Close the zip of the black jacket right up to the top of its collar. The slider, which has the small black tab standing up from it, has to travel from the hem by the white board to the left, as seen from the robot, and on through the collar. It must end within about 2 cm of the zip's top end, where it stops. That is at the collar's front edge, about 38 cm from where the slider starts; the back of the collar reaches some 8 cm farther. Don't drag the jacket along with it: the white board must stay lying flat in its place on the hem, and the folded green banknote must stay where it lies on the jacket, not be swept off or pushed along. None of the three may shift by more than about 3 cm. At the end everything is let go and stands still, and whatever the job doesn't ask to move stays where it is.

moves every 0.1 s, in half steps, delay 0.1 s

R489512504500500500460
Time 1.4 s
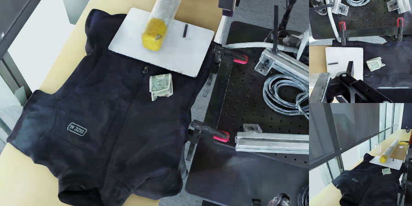C562 R543640383511599499465503406088e646549345

R477526506501500502460
R444562516501500504460
R416594526499498504461
R395624532499498504470
R381642537499498503479
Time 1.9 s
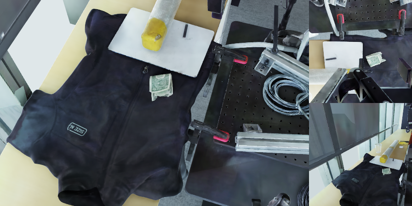C562 R534649386507600500465502406049e636547349

R375652537499498503488
R371652538
R369652539499498503500
R369652539
R375656537499498504500
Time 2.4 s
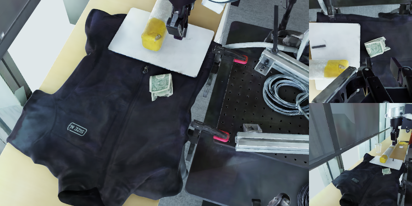C562 R514677392504600500466501406036e606548359

R381660535
R398652531499498504500
R412644528
R433620520499496504500
R449600517
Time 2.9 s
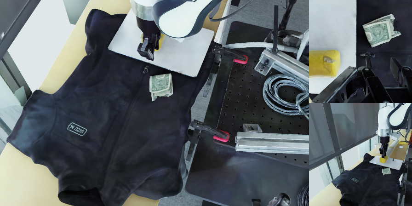C562 R499705396502600500466501406036e580558368

R462570512
R471546508
R477522508
R483506506
R485498505
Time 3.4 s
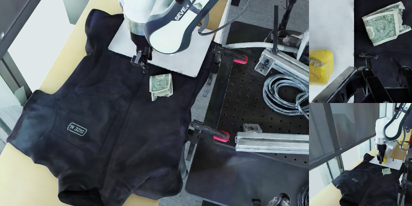C562 R496715397502600500467501406036e571566371

R487496505
R489498504
R491498503
R492500503
R494500502
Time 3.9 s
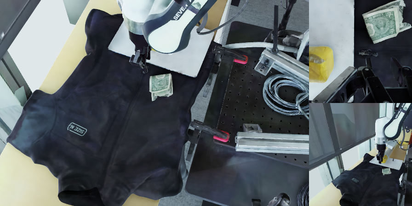C562 R495715398501600500468501405036e571566371

R496502501
hold
hold
hold
hold
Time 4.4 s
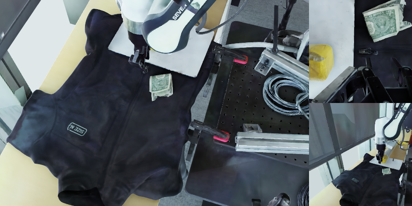C562 R494715398501600500468500405036e571566372

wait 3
R500514500
R500530500
R500550500
R498566501
R496566501
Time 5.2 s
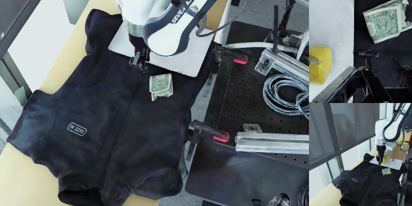C562 R495720398500600500468500405036e568569372

R494562502
R494546502
R494530502
R496514501501500502463
R496504501501500502463
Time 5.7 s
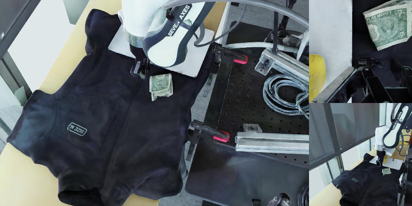C562 R494729398501600500468500405033e564574374

R498500501501500502467
R500498500500500500476
R500498500500500500484
R499498498500500500491
R499498498500500500491
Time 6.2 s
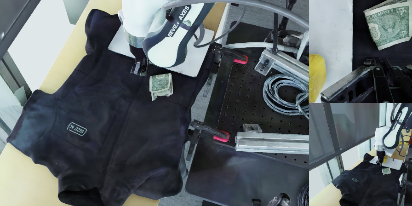C562 R494729398500600500467500405008e563575374

R499498498500500500491
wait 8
R497498491
R494498483
R485498459
R477498438
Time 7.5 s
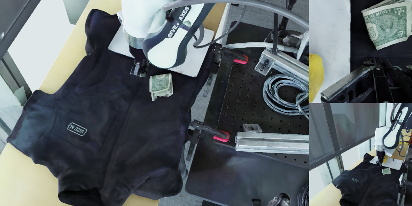C562 R493729396500600500468500405008e563575373

R471498419
R466498408
R465498404
R466500406
R466500408
